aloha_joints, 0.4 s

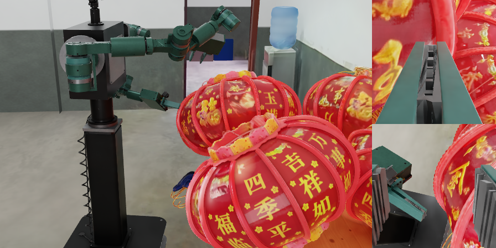R joints 0 95 43 -36 94 96 -42, 370 88 569, -35 57 -74, 93 26 -24, 41. L joints 103 98 -31 -114 -99 -55 86, 282 91 346, 94 -32 -10, -20 -78 59, 0. Camera 520 -1777 943, -10 93 -34, 99 10 0
[1.794, 1.709, -0.545, -1.985, -1.723, -0.955, 1.495, 0.00, -0.002, 1.654, 0.754, -0.621, 1.640, 1.681, -0.734, 0.51]

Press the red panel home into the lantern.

done
